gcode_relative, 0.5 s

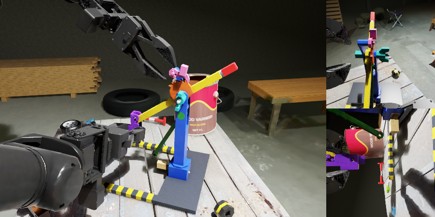R 448 4 140, 45 85 -27, -88 48 3, 31. L 541 1 300, 65 -43 -63, -56 30 -77, 39. Camera 424 -588 467, 16 90 -41, 99 -17 0

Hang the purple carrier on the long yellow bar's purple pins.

T1 G91 G1 X0.1 Y0.8 Z-4.8 A0.0 B0.0 C0.0 S0.0
T2 G91 G1 X0.0 Y0.0 Z0.0 A0.0 B0.0 C0.0 S39.1
